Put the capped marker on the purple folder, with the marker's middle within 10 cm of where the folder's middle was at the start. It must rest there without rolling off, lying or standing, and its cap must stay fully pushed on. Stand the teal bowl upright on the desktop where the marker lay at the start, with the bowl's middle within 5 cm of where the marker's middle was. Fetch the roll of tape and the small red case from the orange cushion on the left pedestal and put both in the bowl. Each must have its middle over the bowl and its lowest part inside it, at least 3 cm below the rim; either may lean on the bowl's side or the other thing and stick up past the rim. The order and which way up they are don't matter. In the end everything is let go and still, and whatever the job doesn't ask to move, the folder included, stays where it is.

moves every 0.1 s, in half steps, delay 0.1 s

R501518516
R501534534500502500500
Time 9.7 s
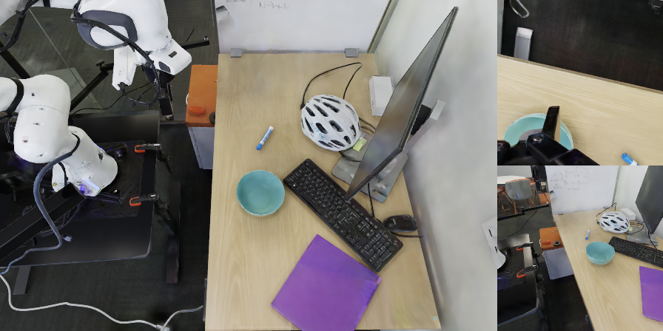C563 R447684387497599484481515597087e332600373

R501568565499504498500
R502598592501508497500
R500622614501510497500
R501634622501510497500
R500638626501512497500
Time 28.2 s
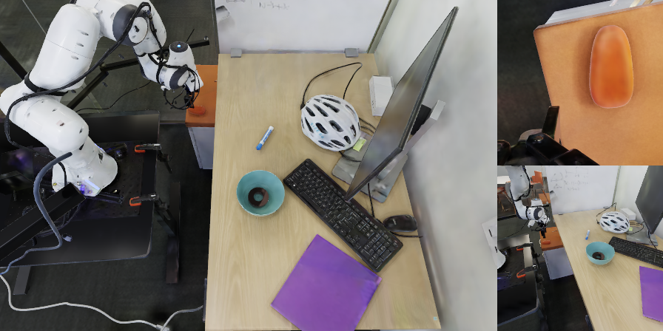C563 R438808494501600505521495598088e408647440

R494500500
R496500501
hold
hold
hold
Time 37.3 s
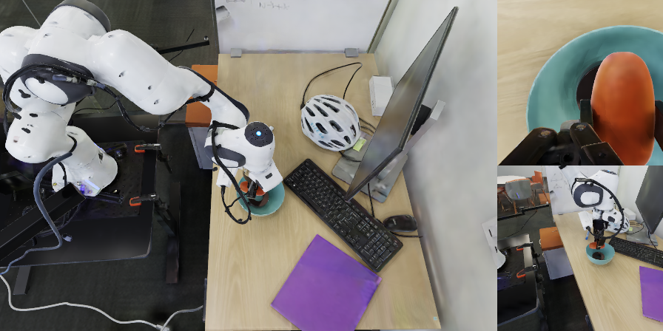C563 R506752355496600502516498599046e418611368

R553588506503494491490
R551570502503494491490
R551552500502494489490
R551540500502494489490
R549528500502496489490
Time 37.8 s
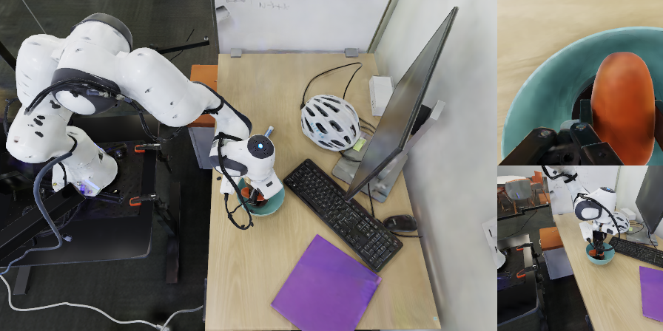C563 R507765356496600503516498599046e426618367

R547520501502496489490
R545516502502496489490
R542514500503496491490
R542512500503496491490
R542514500503496491490
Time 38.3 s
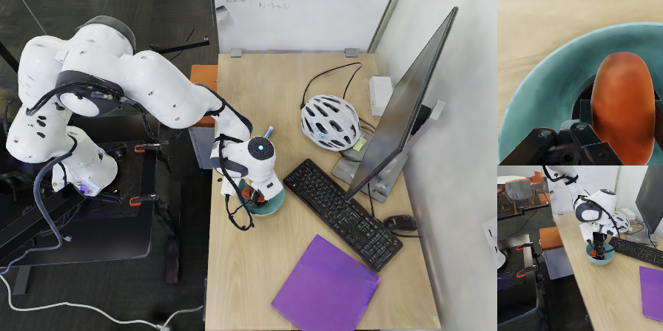C563 R508766356496600503516498599046e427620367

R536514501501496491490
R525512500502496493490
R513508500
R504502501
hold
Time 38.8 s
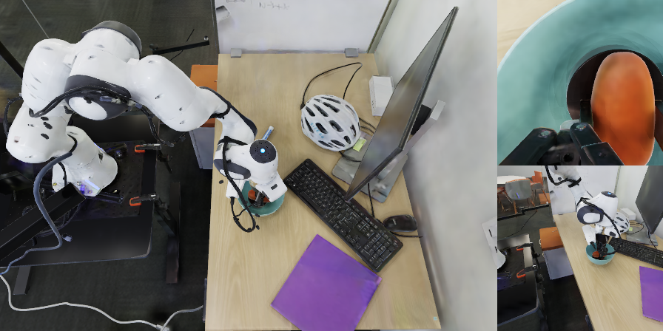C563 R513769356501600504514496599046e429622367

R498494501
R496494501
R496494501
R494494502
R494494502
R494494502
R494494502
R494494502
R494496500
R494498500
R492498501
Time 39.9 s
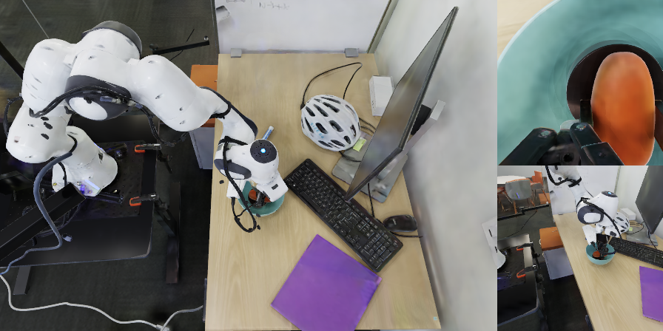C563 R514768356501600504514496599046e429622367

R494500502
R496500501
hold
hold
hold
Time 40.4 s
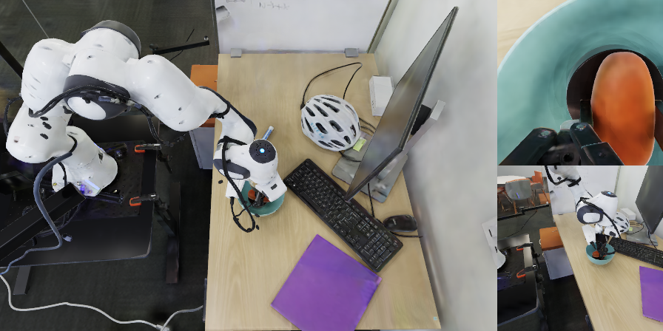C563 R513768356501600504514496599046e429622367

hold
R500500500499500503540
R500498500499500503540
R500498500499500503540
R500498500499500503540
R500476500499500503532
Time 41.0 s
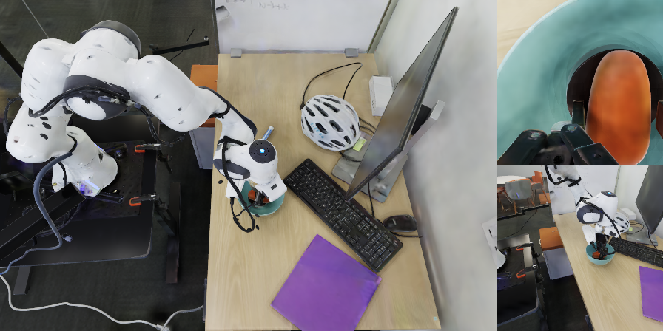C563 R513768356501600504514496599060e429622367

R500456500499500503522
R499416504500498500513
R499384509500494500500
R496382525501484497500
R490390539503476497500
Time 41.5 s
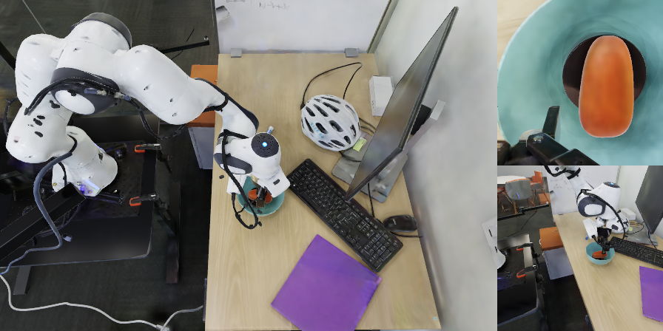C563 R515757357501600505513494599087e425617368

R488430563504460494500
R488468582508450491500
R490500601508438487500
R494516614511430484500
R502522618511426477500
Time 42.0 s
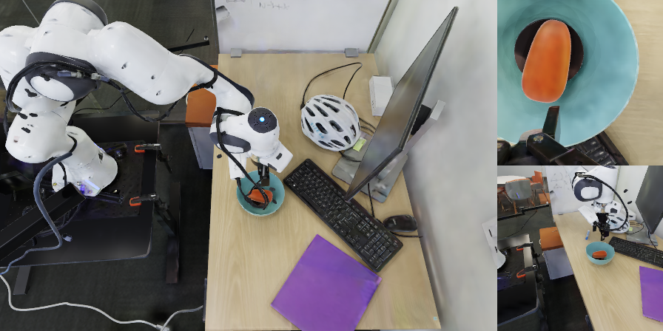C563 R514745372503599510484490598087e417610370

R507522620512426473500
R511522619511426471500
R512524618511426469500
R515524607509432470500
R518526597507440472500
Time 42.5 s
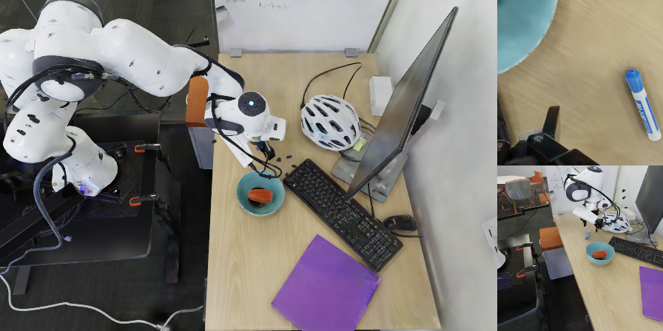C563 R513747396510597521438489578087e417610370

R517524576506452475500
R519522563505460477500
R519518544504470482500
R520516533503478484500
R518512523504484486500
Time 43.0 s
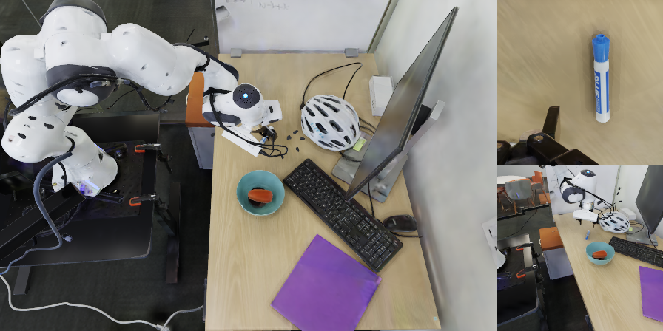C563 R513749411514595527417496556087e420612369

R519512519502488489500
R518510511503492491500
R518510504502496493500
R517508501502500493500
R518508498502500493500
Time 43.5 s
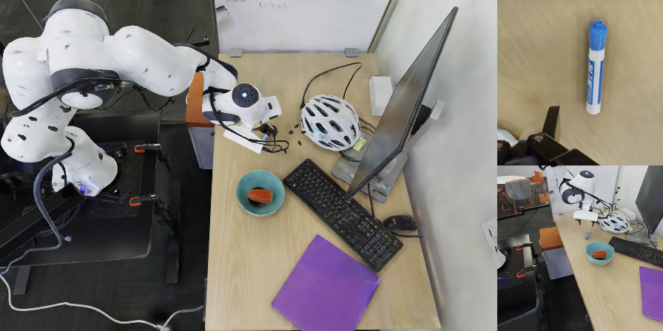C563 R513750414514595529414498550087e421613369

R519508500502500493500
R516510499
R513510500
R511508501
R507502502
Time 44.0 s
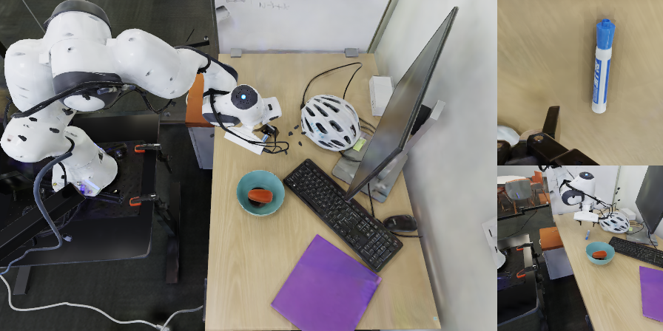C563 R514751413517594530413500550087e422614368

R507498502
R505496503
R504496501
hold
hold
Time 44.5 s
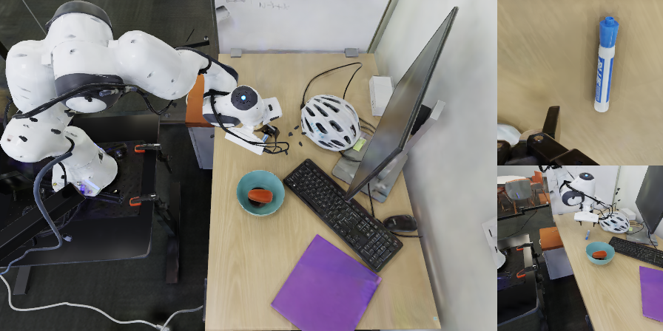C563 R515751414518594530414500550087e423615368

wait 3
R502522506
R506542513
R513572521
R522596528
R527600529
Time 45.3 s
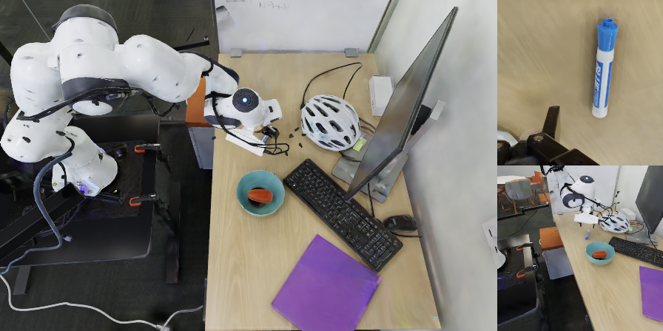C563 R515756415517594530413499550087e425618368

R527596529
R525576523
R524558515
R520540510
R517530507
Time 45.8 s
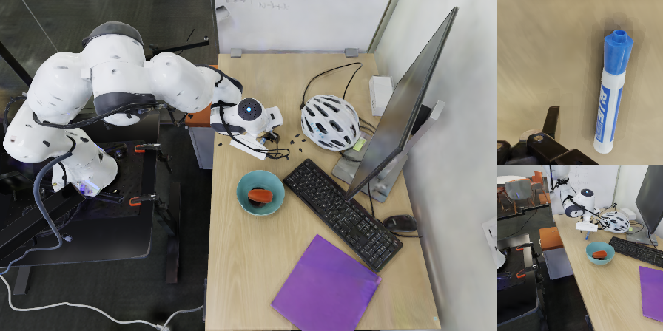C563 R518771420516594531413499549087e434629370

R512518504
R509512503
R507506502
R506504500
R504504499
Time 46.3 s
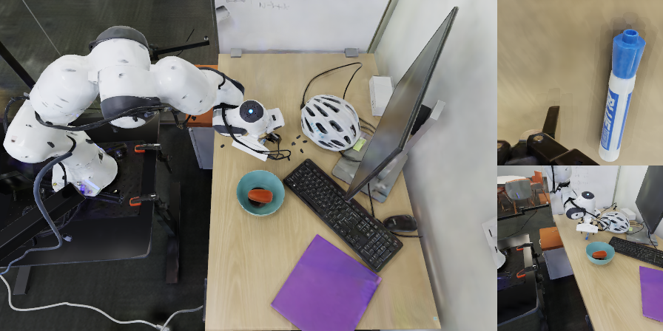C563 R519773421516594531413499549087e436631370

R504504499
R502504499
hold
hold
hold
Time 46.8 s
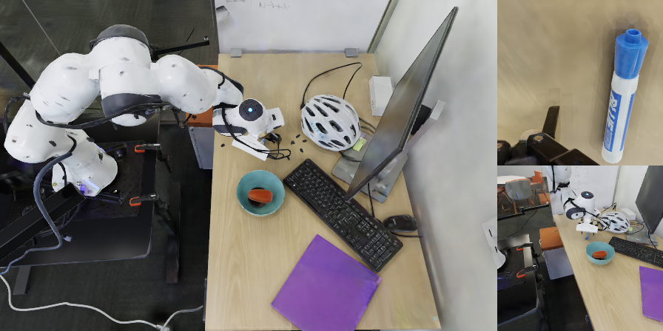C563 R519773421517594530413500550087e436632372

hold
hold
hold
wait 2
R500500500501500502460
R500500500501500502460
